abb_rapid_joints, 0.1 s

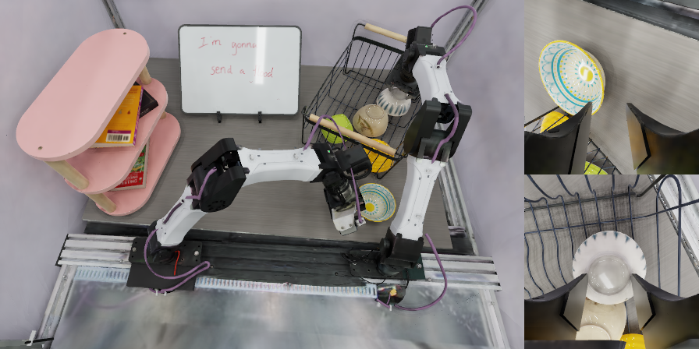R joints -7 138 130 -50 15 23, 561 -397 113, 48 -31 -82, -55 -84 0, 54. L joints -69 127 104 -42 25 96, 154 -203 84, -26 -50 -82, -23 86 -45, 37. Camera -187 28 887, 46 2 -89, 6 -100 0
T_ROB_R: MoveAbsJ [-6.5,137.7,130.0,-50.1,15.0,23.1], vmax, fine, tool0;
T_ROB_R: g_MoveTo 54.3;
T_ROB_L: MoveAbsJ [-68.9,127.1,103.8,-42.4,24.6,95.7], vmax, fine, tool0;
T_ROB_L: g_MoveTo 37.1;

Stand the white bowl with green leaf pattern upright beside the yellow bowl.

T_ROB_R: MoveAbsJ [-6.5,133.5,129.6,-48.7,13.6,23.6], vmax, fine, tool0;
T_ROB_R: g_MoveTo 13.2;
T_ROB_L: MoveAbsJ [-68.6,123.9,101.4,-38.9,25.8,94.5], vmax, fine, tool0;
T_ROB_L: g_MoveTo 38.2;
